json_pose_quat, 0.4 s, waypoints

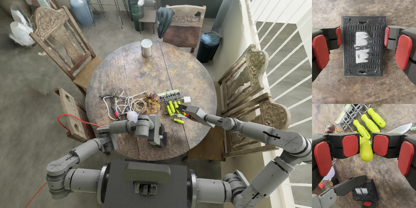R 502 -197 150, 44 39 -81, -30 -79 -53, 2. L 322 -62 24, 0 -26 -97, -100 3 -1, 106. Camera 28 -24 1317, 40 2 -91, 8 -100 1
{"right": {"position": [0.502, -0.197, 0.150], "rotation": [0.247, -0.929, 0.209, -0.179], "gripper": 0.002}, "left": {"position": [0.322, -0.062, 0.024], "rotation": [0.092, 0.689, -0.712, 0.095], "gripper": 0.106}}

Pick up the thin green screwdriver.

{"right": {"position": [0.476, -0.189, 0.154], "rotation": [0.172, -0.900, 0.393, -0.079], "gripper": 0.000}, "left": {"position": [0.323, -0.059, 0.033], "rotation": [0.108, 0.686, -0.711, 0.113]}}
